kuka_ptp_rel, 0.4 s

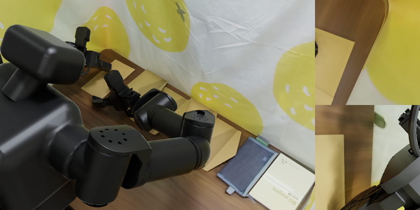R joints -63 -19 103 -84 -53 3 8, 397 228 17, 12 86 -49, 99 -8 9, 71. L joints -2 21 13 -114 77 64 49, 508 301 21, 63 -1 -78, 30 -92 25, 0. Camera -218 -544 1056, 51 41 -76, 63 -78 0

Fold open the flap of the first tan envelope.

R: PTP_REL {A1 -0.61, A2 1.43, A3 -1.07, A4 4.03, A5 -0.53, A6 -0.53, A7 3.11}
R: GRIP(69.9)
